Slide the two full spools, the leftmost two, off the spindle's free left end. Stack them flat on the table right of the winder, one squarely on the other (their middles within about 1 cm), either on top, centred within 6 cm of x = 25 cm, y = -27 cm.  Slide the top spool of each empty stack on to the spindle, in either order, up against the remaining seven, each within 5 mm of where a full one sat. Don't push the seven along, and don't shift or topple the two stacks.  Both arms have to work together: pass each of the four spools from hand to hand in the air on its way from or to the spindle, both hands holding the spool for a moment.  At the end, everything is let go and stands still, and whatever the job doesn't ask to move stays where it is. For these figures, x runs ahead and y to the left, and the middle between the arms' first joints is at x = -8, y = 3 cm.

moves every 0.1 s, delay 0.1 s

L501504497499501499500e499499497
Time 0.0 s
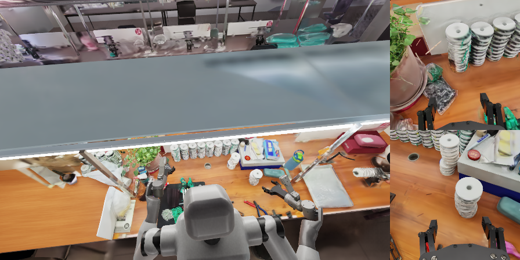C551 R607767350460557571587500549072e601731229 L442772386506558582600499493073e424761259

L503516488495503494500e494497489
L505530475491505488500e489492479
L503538463488505484500e484487469
L503539453486506480500e480482464
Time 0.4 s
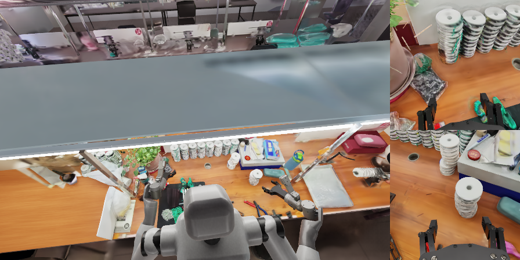C551 R607767350460557571587500549072e601731229 L445779379519562576598485488073e422759254

L502532448486505477500e478477462
L500520447486504476500e477473462
L498507449488503475500e477469465
L495495456491501476500e478467469
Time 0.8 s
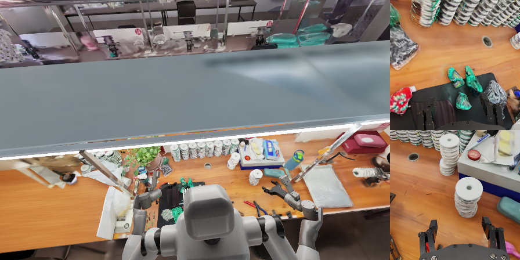C551 R607767350460557571587500549072e601731229 L449788359548562563585449486073e414750240

L493488464493500479500e481468474
L492484474495499482500e484472481
L492484483497499487500e488478487
L494491490498499493500e492486492
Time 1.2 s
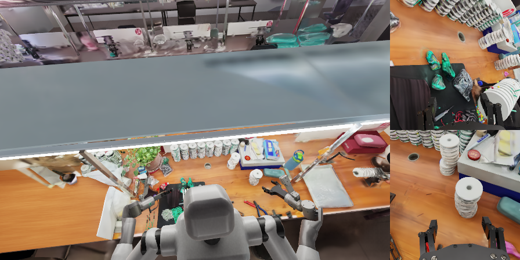C551 R607767350460557571587500549072e601731229 L448782347565549558565425490073e407739231

L497497495e497494497
L499500498
hold
hold
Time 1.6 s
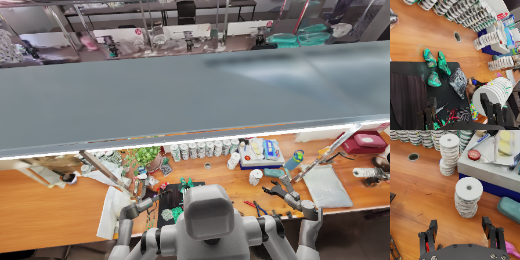C551 R607767350460557571587500549072e601731229 L447780345567547558562422491073e406736228

hold
L507500496499499494500e503500497
L523500488496495479500e511502489
L534500481492488463500e521502479
L531502479490482457500e527501474
L519504482490481461500e526499475
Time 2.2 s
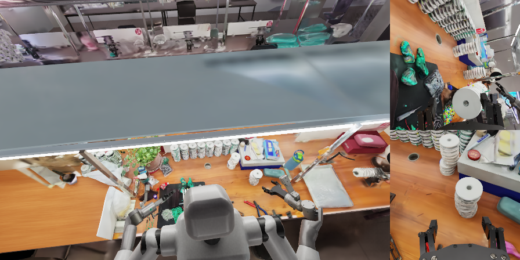C551 R607767350460557571587500549072e601731229 L457778341572523565530405500073e411737224

L509506487493486474500e519499483
L503505494496494490500e508499493
L501502498
hold
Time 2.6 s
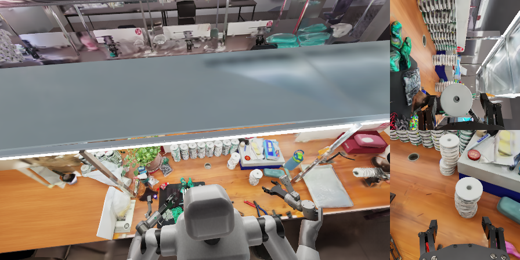C551 R607767350460557571587500549072e601731229 L460779337566507575499400510073e417736218

hold
hold
R496499501500499502500 L505500498
R491498503499497504500 L509501496
R488498504499496506500 L512501494
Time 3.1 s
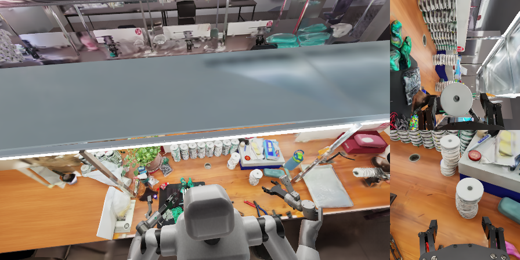C551 R606766350458557571587502550072e601731229 L461779337566507575500400510073e418736218

R488498504500496506500 L513501494
R488499504499496506500e512493505 L513501496
R488499504499496506500e515491505 L513501497
R489501502499495506500 L513500501
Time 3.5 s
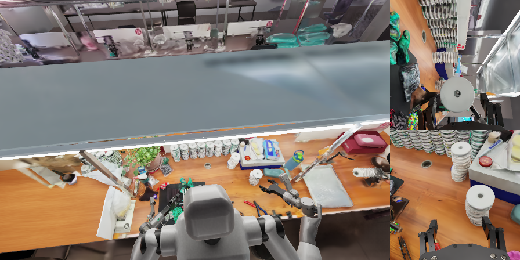C551 R601765351449553568583510555072e605731232 L466779335566507575500401510073e420736216

R489500502499496506500 L512500504
R488498504499496506500 L510500508
R487498504499496506500e513493507 L508500510
R488499504499496506500e514491507 L507500511
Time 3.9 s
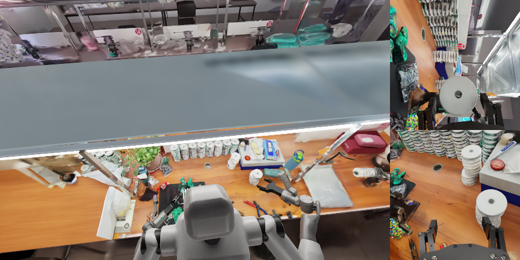C551 R596764352441549564579517559072e608729235 L470780337566508575500401510073e421738217

R489501502498495505500 L507500510
R488500503499496506500 L505500506501500499481
R488498504500496506500 L502500503501500499481
R488498504499496506500e511494509 L500501501500500500487
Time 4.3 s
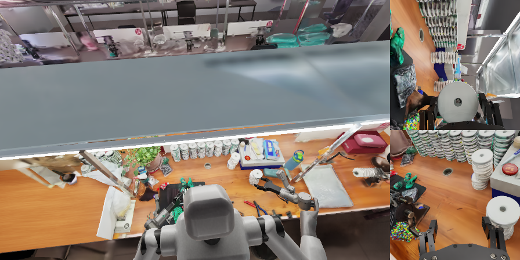C551 R591764354434545560574525563072e613728238 L472780340566507575499400510067e422741219

R488497504499496506500e514491509 L500501501500500500488
R490499502499496505500 L495501501500500500488
R492499501499497505500 L491501501
R493497502499497504500 L489501500
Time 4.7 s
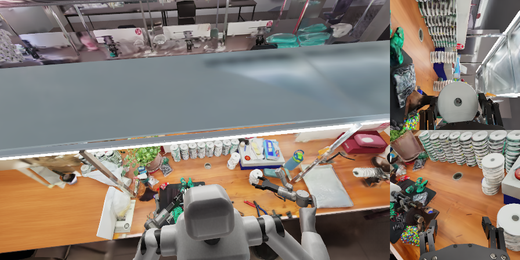C551 R587763355427540556568531566072e616726241 L472780340567506574499400510067e422741219

R494496502499497503500e509492506 L488501500
R495495502500498503500e510489505 L488501500
R496498500499498502500 L489501501
R496499500 L491500500
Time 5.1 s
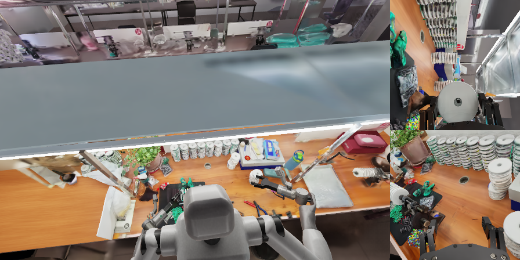C551 R585760356423537553564534569072e619724243 L468780340566506574499400510067e420740219

R497498500500499502500 L493499499
R497497500500499502500 L495498499
R497496501500499502500e507491503 L495498499
R497496501e509488504 L496498499
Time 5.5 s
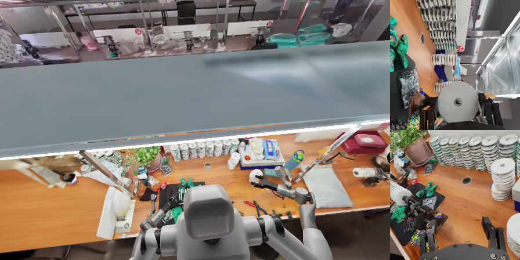C551 R583759356422535552562536569072e620723244 L465779340566507575499400510067e419739219

R498499499499498501500 L496498499
L496497499
R498495501499499502500 L497492499
R496491501499498503500 L498488499
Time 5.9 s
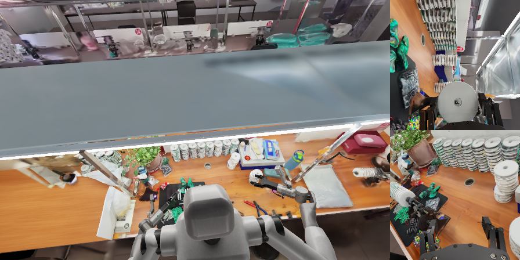C551 R583758356420534550560538570072e622720245 L464778340566507575499400510067e419738219

R497493501 L499492499
R500497501e504494502 L500497499
Re503495500
hold
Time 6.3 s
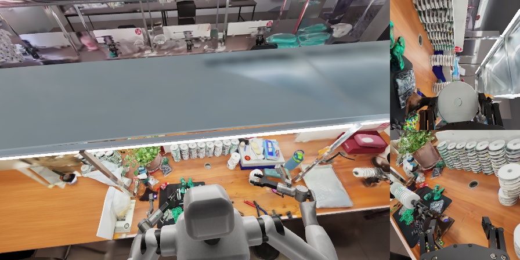C551 R582756356419532549558540571072e623719246 L463776340566506575499400510067e418737218

hold
hold
L500498505500498499490e503503501
L501494520501495494490e509514507
L504486541502491488490e517529518
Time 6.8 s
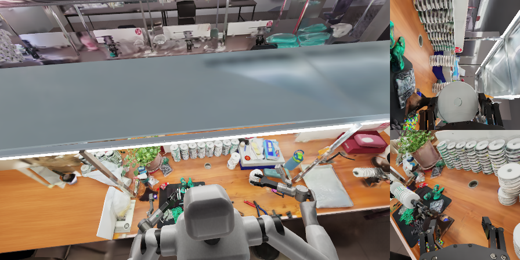C551 R582756356419532549558540571072e623719246 L463775341565505576497401510067e420739220

L509480557502490482490e524540530
L517471565503491478490e529544540
L525464568503494476490e531543549
L533457565502498476490e531537554
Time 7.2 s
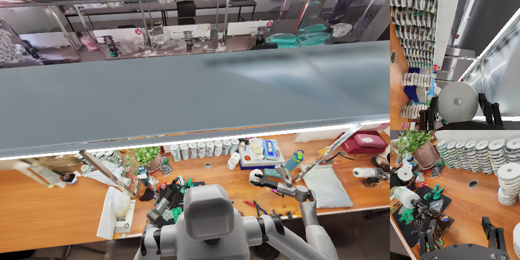C551 R582756356419532549558540571072e623719246 L467767363554488584470405506067e428753231

L537455556502502478490e528529553
L535459542503503483490e522520544
L524474526502503490490e514511529
L511489511501502496490e506504513
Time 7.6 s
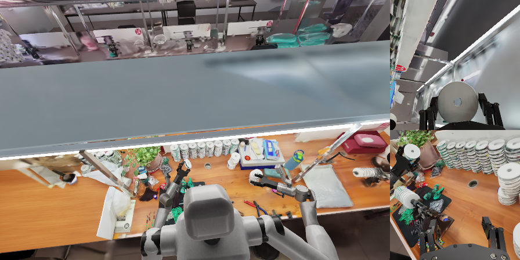C551 R582756356419532549558540571072e623719246 L479751383549472582446416504067e437763249

L503497503
hold
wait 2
R499501501e499502500
R495503505500502502500e497508501
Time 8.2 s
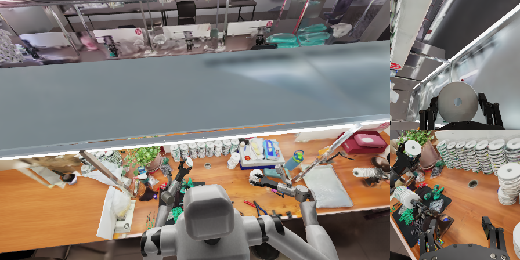C551 R582756356419532549558540571072e623719246 L481750385550470582444417504067e438764252

R489507511500504506500e493517504
R482510516500504509500e490526508
R474511522499504511500e487532513
R463510528499503512500e484537519
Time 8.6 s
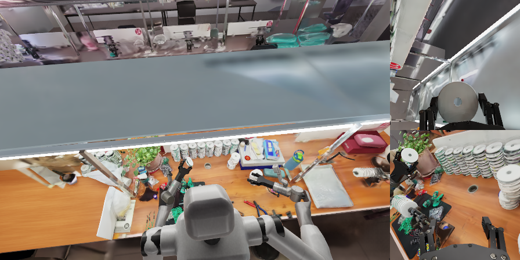C551 R577759361419526553559545567072e620726249 L481749385550470581444417504067e439764252

R451508532499501514500e482540525
R439503534499499514500e479541532
R428497535500496514500e477540539
R417490534501493513500e475536545
